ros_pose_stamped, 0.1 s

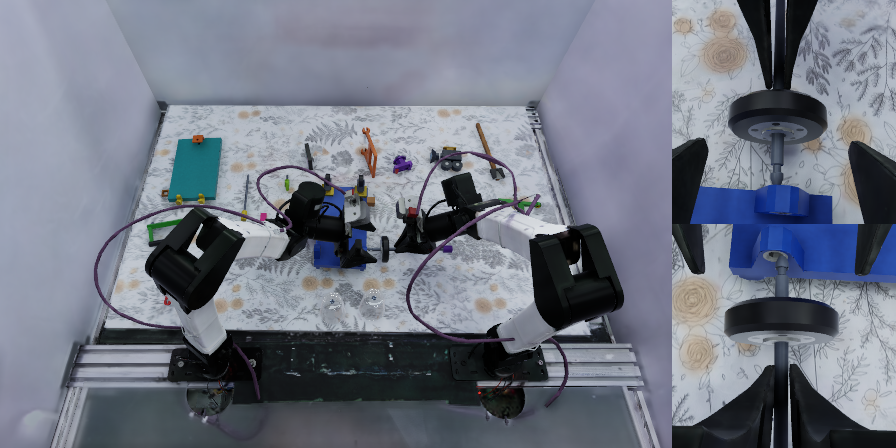R 251 -103 67, 0 86 -51, 100 -1 -1, 8. L 251 -40 89, -1 -96 -28, -100 0 2, 78. Camera -194 36 937, 50 1 -86, 0 -100 -1
right_pose: {position: {x: 0.2515, y: -0.1033, z: 0.0665}, orientation: {x: -0.618, y: -0.610, z: -0.348, w: 0.354}}
right_gripper: {position: 0.0076}
left_pose: {position: {x: 0.2511, y: -0.0397, z: 0.0888}, orientation: {x: 0.567, y: -0.563, z: 0.420, w: 0.430}}
left_gripper: {position: 0.0783}

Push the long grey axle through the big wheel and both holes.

right_pose: {position: {x: 0.2515, y: -0.1033, z: 0.0665}, orientation: {x: -0.618, y: -0.609, z: -0.348, w: 0.354}}
right_gripper: {position: 0.0000}
left_pose: {position: {x: 0.2508, y: -0.0396, z: 0.0888}, orientation: {x: 0.567, y: -0.563, z: 0.420, w: 0.430}}
left_gripper: {position: 0.0791}
